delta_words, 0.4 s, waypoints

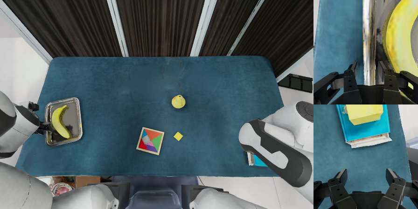R 405 738 153, 2 100 -2, -28 -2 -96, 72. L -580 851 225, -2 100 -2, 96 2 27, 38. Camera 877, 0 92 40, 100 0 0

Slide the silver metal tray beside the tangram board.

R left 64 up 5 away 5 tipaway 1 cw 6 tipleft 1 close 1 L left 1 down 4 away 4 tipaway 1 tipright 1 open 1
